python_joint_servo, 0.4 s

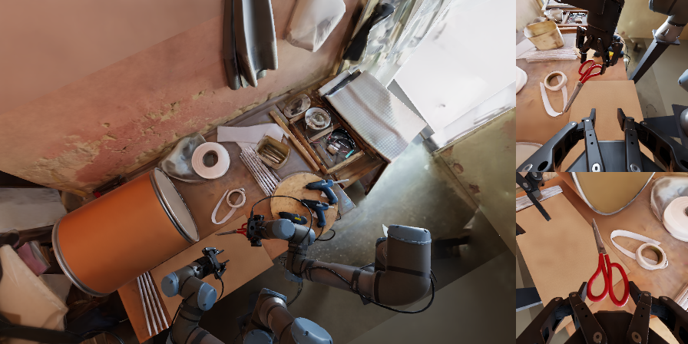R joints -32 -109 -112 -22 94 -6, 439 183 129, 20 42 -88, 90 -43 0, 81. L joints -42 -78 -126 -89 63 133, 368 335 182, 10 -59 -80, -98 -18 1, 46. Camera 345 183 1400, 27 -10 -96, -34 -94 0
right.servo_j([-0.553, -1.909, -1.953, -0.391, 1.634, -0.103])
right.gripper.move(0.081)
left.servo_j([-0.729, -1.364, -2.192, -1.561, 1.099, 2.322])
left.gripper.move(0.046)

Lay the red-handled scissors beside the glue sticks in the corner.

right.servo_j([-0.510, -1.852, -1.998, -0.417, 1.715, -0.263])
right.gripper.move(0.041)
left.servo_j([-0.826, -1.421, -2.148, -1.569, 1.073, 2.349])
left.gripper.move(0.047)
